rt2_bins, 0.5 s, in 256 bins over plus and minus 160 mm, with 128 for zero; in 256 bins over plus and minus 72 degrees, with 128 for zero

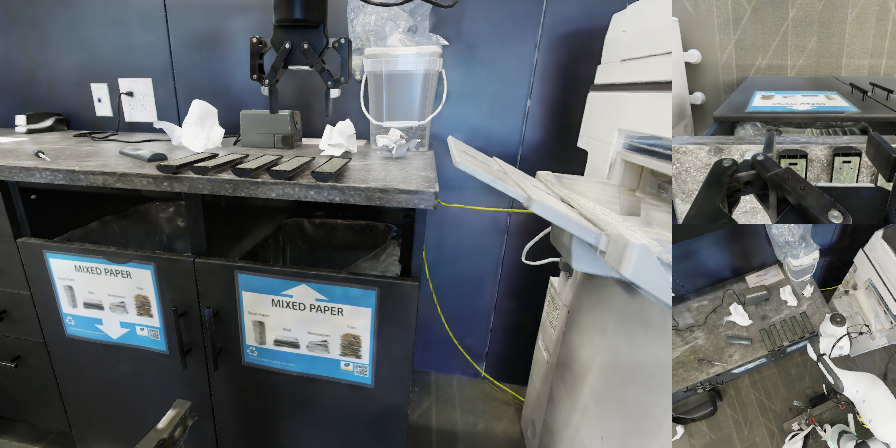R 584 -94 118, -1 3 -100, 2 100 3, 80. Camera 26 -262 149, 92 19 -33, 20 -98 1

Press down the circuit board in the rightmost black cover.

0 107 130 128 128 128 128 1
